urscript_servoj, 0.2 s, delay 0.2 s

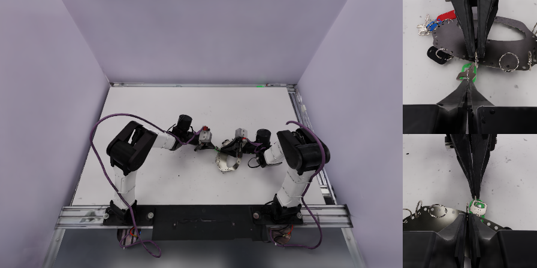R joints 9 110 27 60 -70 -20, 287 -98 52, 15 98 -13, 99 -15 -2, 2. L joints -33 118 58 26 59 37, 305 -49 47, -11 -95 -30, -98 15 -10, 2. Camera -110 11 854, 52 -1 -86, -1 -100 0
servoj([0.1649, 1.9163, 0.4681, 1.0538, -1.2245, -0.3575]) # right
rq_move(250) # right
servoj([-0.5707, 2.0651, 1.0078, 0.4532, 1.0312, 0.6381]) # left
rq_move(250) # left

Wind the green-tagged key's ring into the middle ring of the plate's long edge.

rq_move(255) # right
servoj([-0.5714, 2.0602, 1.0026, 0.4773, 1.0344, 0.6360]) # left
rq_move(255) # left
